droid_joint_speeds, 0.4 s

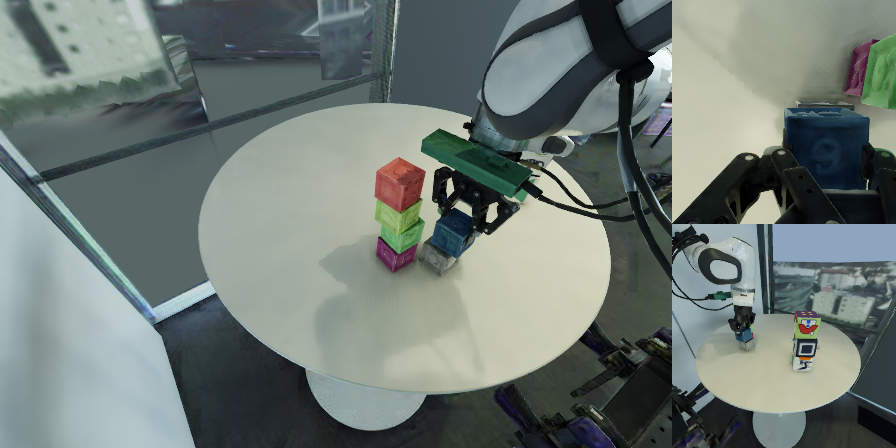R joints 2 12 2 -133 20 142 74, 511 62 98, -4 21 -98, 99 14 -1, 49. Camera 294 433 518, 59 -35 -72, -53 -85 -2

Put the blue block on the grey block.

[0.00, 0.01, 0.00, 0.00, 0.01, 0.01, -0.01, 0.00]
